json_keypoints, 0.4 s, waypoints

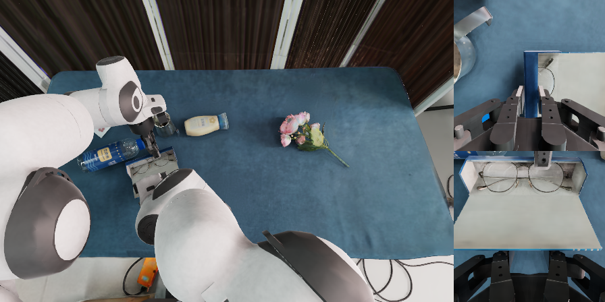R 424 185 30, 47 18 -86, 38 -92 1, 40. L 557 220 55, -34 -14 -93, -86 -35 37, 18. Camera 205 -24 867, 40 0 -92, 0 -100 0
{"right": {"points": [367.3, 162.7, 133.3, 412.2, 212.3, 29.3, 435.1, 157.1, 30.0]}, "left": {"points": [597.5, 236.3, 166.5, 540.4, 212.9, 61.8, 573.0, 226.2, 47.9]}}

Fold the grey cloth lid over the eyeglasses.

{"right": {"points": [371.5, 167.7, 129.8, 415.6, 218.6, 26.2, 439.0, 163.9, 26.3]}, "left": {"points": [589.3, 232.7, 168.4, 552.0, 217.2, 55.0, 569.9, 224.6, 49.8]}}
